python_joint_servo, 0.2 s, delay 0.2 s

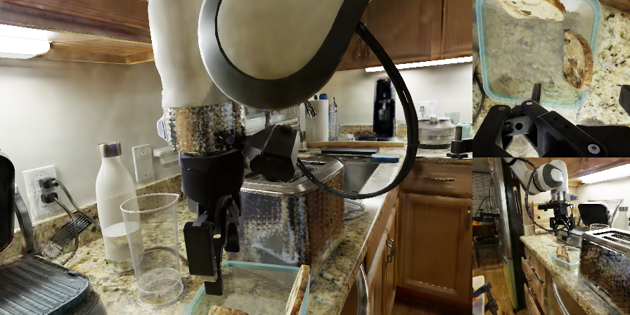R joints 9 3 3 -128 -9 131 1, 526 99 133, 3 -10 -99, -29 95 -10, 82. Camera 315 389 348, 52 -83 -19, -85 -52 -7
arm.servo_j([0.164, 0.054, 0.058, -2.225, -0.156, 2.293, 0.025])
arm.gripper.move(0.082)

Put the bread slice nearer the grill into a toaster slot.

arm.servo_j([0.159, 0.102, 0.047, -2.269, -0.177, 2.384, 0.007])
